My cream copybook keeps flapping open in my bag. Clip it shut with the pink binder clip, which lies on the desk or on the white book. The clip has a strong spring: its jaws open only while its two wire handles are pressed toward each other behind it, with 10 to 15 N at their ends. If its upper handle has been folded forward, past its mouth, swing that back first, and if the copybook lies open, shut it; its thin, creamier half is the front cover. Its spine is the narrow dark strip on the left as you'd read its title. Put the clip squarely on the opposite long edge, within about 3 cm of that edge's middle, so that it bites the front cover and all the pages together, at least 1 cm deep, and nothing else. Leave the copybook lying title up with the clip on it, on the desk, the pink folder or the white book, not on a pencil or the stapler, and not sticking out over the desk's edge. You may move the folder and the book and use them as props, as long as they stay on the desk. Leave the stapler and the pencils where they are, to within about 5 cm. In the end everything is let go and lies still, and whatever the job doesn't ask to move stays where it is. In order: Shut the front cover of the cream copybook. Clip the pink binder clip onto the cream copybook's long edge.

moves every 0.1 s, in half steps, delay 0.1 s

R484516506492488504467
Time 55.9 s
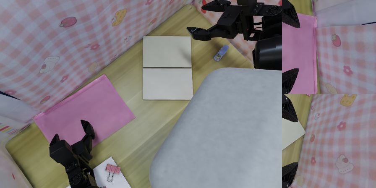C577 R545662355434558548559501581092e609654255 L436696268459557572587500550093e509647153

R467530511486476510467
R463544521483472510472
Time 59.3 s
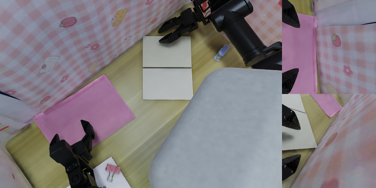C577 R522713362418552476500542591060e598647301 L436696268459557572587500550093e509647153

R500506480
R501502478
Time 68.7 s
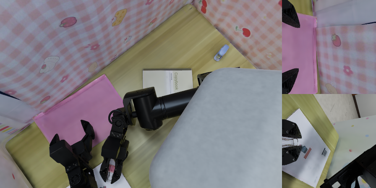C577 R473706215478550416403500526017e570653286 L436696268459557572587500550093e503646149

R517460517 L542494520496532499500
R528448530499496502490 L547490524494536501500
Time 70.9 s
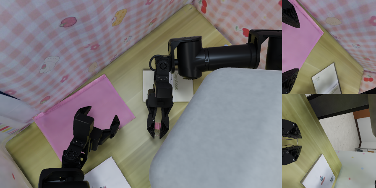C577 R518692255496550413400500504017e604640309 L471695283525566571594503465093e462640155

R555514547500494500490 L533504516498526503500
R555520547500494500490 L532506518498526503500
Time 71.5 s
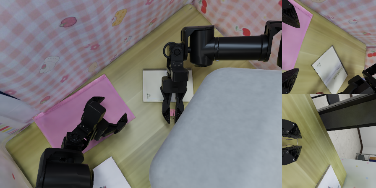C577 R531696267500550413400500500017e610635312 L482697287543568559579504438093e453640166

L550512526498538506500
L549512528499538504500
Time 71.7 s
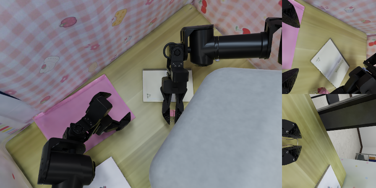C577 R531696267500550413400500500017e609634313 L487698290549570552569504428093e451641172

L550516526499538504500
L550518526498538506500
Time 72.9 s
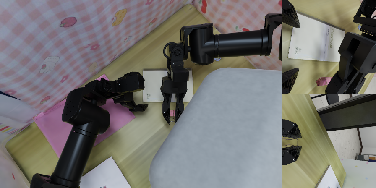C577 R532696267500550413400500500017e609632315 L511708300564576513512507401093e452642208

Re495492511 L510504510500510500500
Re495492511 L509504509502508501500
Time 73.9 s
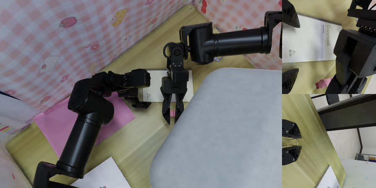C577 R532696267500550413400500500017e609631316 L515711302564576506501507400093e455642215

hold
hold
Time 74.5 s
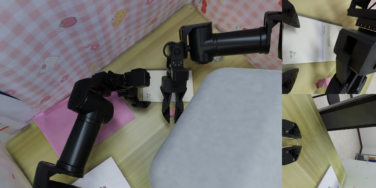C577 R531698268500550413400499500017e607632316 L515712303564576506500508400093e456642216

R499548526 L510538500
R499544519501502498490 L504528501
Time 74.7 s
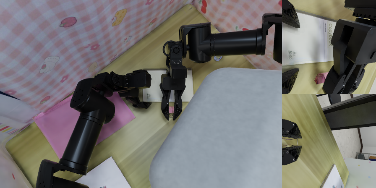C577 R531702271499550413400499501017e605634315 L516716303564576505499508400093e457642218

R498538513 L505524496
R499530509 L502516497
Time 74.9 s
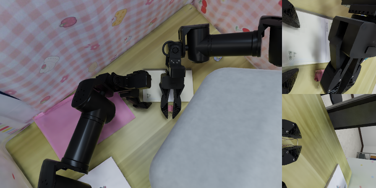C577 R531707273499550413400499501017e603636314 L516719303564576505499508400093e458643218

R501526506 L503512495
R503518502503500500490 L503508495
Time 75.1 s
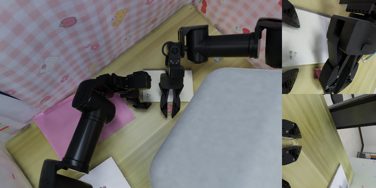C577 R531709274498550413400500502017e601637314 L516720303564576505499507400093e459643219

R506512499506500499490 L502508494e497494505
R508516499511500498490 L502508494e494494505
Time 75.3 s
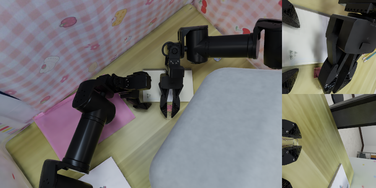C577 R531710274498550414400499502017e601637313 L517721302565576505499507400093e459643219

R512518496514500498490e516484512 L496508495
R512522496520500497490e523480512 L494506498499502502494
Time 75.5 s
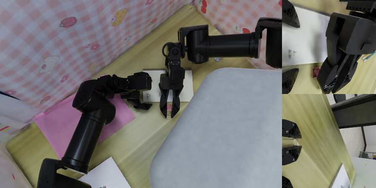C577 R530710274497553415400498502017e602636314 L517721302565576505499508400093e458642219

R515524496523498495490 L493502500499500502494
R517526497529498494490 L493502503499500502490
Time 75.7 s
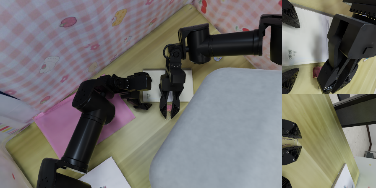C577 R530711274497559419400498503017e604634315 L517721302565576505498508400091e458642219

R517526497532498496490 L493502503497500500492
R517526497530498496490 L494502501497500500490
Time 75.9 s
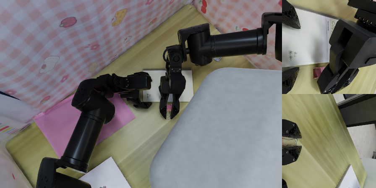C577 R530713273497566425400498502017e607632316 L516721303565576505498508400087e458642220

R518526498526500494490 L496504499499498502492
R517526500521500495490 L496506499499498502490
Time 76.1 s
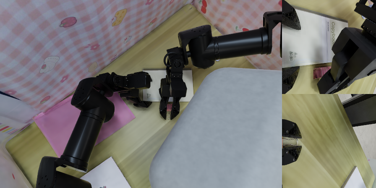C577 R530714273497573432400498502017e609631316 L516720303565576505498508400084e458641220

R517524500515500496490 L495506497499500502491
R519522501513500495490 L496506495497500500493
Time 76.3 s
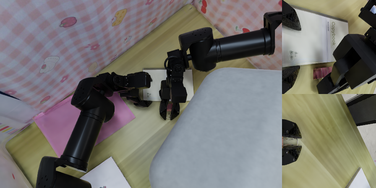C577 R530715273497577436400497502017e610630316 L516720304565576505498508400081e458641220

R518522503515500493490 L496506495494498501494
R518520503521500495490 L496506495492498501495
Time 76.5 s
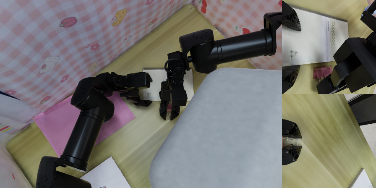C577 R530715273497580440400497502017e611630316 L516720304565576504498507400080e458641221

R518518503526500494490 L496506495492500501495e497490515
R518514503516500494490 L496506495492500501506e497490515
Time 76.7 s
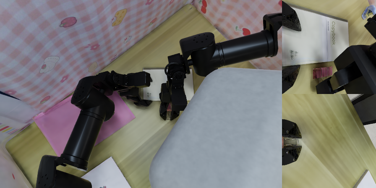C577 R530717273497584446400498502017e612630316 L516719303565576503498505400079e458641222

R514508500 L496508495493500503500
R514510500 L496508495493498503500
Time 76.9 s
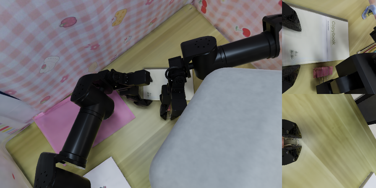C577 R531717273498586450400498501017e612630316 L516719304565576501498503400079e458640223

R512510501 L496508495
R512510501 L496510495
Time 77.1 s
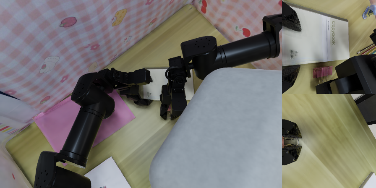C577 R531717273498586450400498501017e612630316 L516719304565576500498502400079e458640223

R512510501 L496510495
R512510501 L496510495
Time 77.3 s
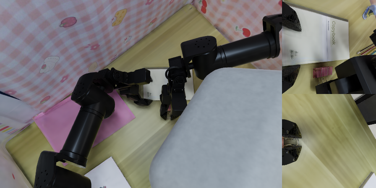C577 R531717273498586450400498501017e612630316 L516719304565576500499502400079e458640224

R512510501 L495510494
R512510501 L495510494
R512510501 L495510494
R511510508 L495510494
R512510514 L495510494
R512512521 L495510494
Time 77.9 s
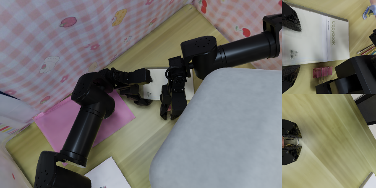C577 R531717273498586449400498501017e612630316 L516719304565576500499502400079e458640224

R510512527 L495510494
R508510530 L495510494
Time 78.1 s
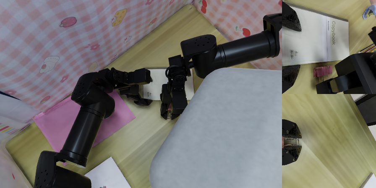C577 R531717274498586448400498501017e612629316 L516719304565576500499502400079e458640224

R507510535 L495510494
R506510533 L495510494
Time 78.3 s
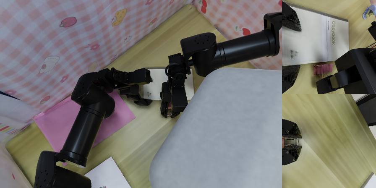C577 R531717276499586448400499501017e612629317 L516719304565576500499502400079e458640224

R506510533 L495510494
R505510531 L495510494
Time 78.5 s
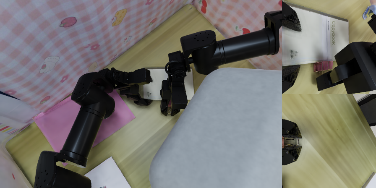C577 R531717278499586448400499501017e612629317 L516719304565576500499502400079e458640224

R506510529 L495510494
R507510525 L495510494
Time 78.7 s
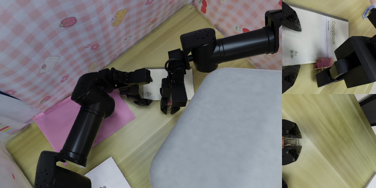C577 R531717280499586448400499501017e611628317 L516719304565576500499502400078e458640224

R507510525 L495510494
R507510525 L495510494
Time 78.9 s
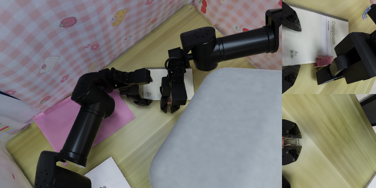C577 R531717281499586448400499501017e611628318 L516719304565576500499502400078e458640224

R507510525 L495510494
R507510522 L495510494
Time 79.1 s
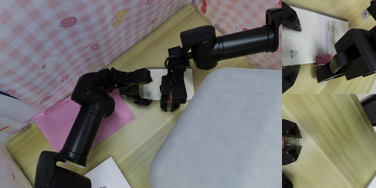C577 R531717282499586448400499501017e611628318 L516719304565576500499502400078e458640224

R507508517 L495510494
R508508513 L495510494
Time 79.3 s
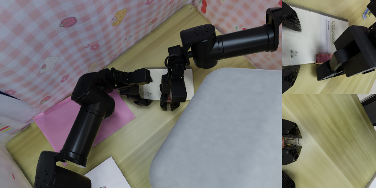C577 R531717283499586449400499501017e611628318 L516719304565576500499502400078e458640224

R507508510 L495510494
R507508510 L495510494
R507508510 L495510494
R507508510 L495510494
R507508510 L495510494
R507508510 L495510494
R507502507492500497490 L495510494
R508496506481500499490 L495510494
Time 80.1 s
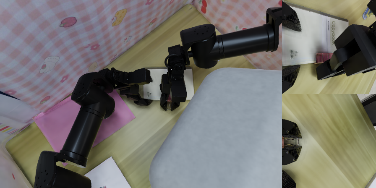C577 R531717283499585448400499501017e611628318 L516719304565576500499502400078e458640224

R505494506475502497490 L495510494
R504494508473502496490 L495510494
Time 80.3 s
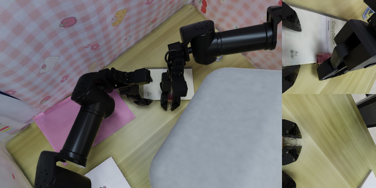C577 R532715282499580440400498500017e610628318 L516719304565576500499502400078e458640224

R501494508472500497490 L496510492
R499492509472502497490 L496510492
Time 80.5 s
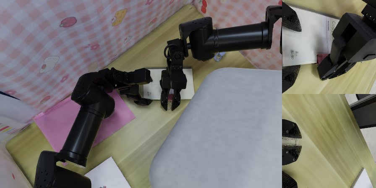C577 R532714282499573432400499500017e607630318 L516719304565576500499502400078e458640224

R497496508487502498527 L499508492499500502514
R497500508498502499527 L500506493499500502513
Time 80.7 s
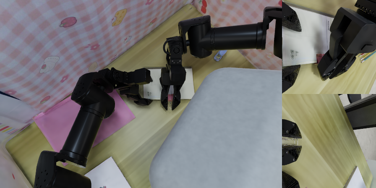C577 R532713283499567426400500501018e605631318 L516719304565576500499502400078e458640224

R500486517500500500524 L500498493499500502511
R500468524500500500510 L501486496500500500505
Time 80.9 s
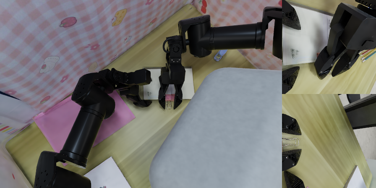C577 R532713283499567425400500501037e604631318 L516719303564577500499501400087e458640223

R498454533 L498468496
R498446530 L492454497e471484492
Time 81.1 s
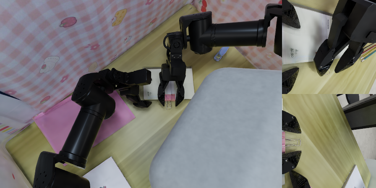C577 R532709286499567425400500501042e605629319 L516718303564577500499501400090e457639222

R498438530 L487434501e465478490
R496432529 L482426502
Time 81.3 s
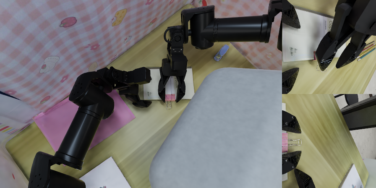C577 R532703289499567425400500501043e606627321 L516713302564576500499501400090e454638221

R497458518 L489452502
R498486506 L495482504
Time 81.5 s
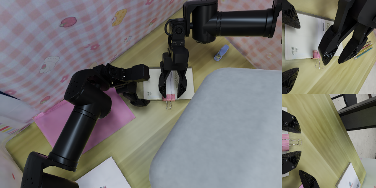C577 R532697292499567426400500501043e608624322 L514706302564577500499501400090e451636221

hold
hold
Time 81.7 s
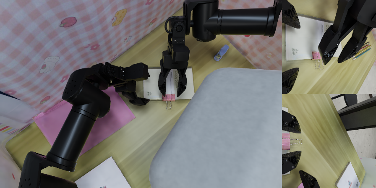C577 R531696292499567426400500501043e608624322 L514705303564577500499502400090e451636221

hold
hold
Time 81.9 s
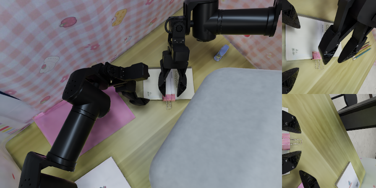C577 R531696292499567426400500501043e608624322 L514705303564577500499502400090e451636221

hold
hold
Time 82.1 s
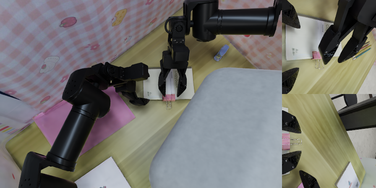C577 R531696292499567426400500501043e608624322 L514705303564577500499502400090e451636221

hold
hold
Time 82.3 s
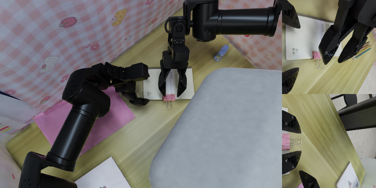C577 R532696292499567426400500501043e608624322 L514705303564577500499501400090e451636221

hold
hold
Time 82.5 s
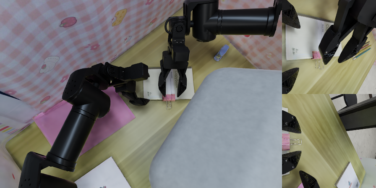C577 R532697292499567426400500501043e608624322 L514705303564577500499501400090e451636221

hold
hold
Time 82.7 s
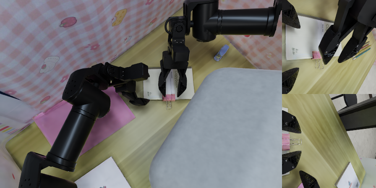C577 R532697292499567426400500501043e608624322 L514705303564577500499501400090e451636221

done
